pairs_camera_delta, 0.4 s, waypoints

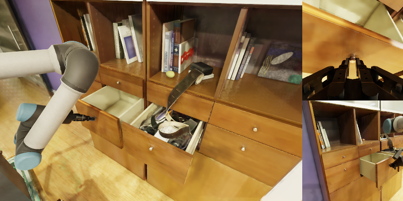R -332 101 808, 63 19 75, 77 -6 -63, 13. Camera 708, 1 -82 -57

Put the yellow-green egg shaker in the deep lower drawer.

position x=+0 y=+1 z=-1 grip=+55
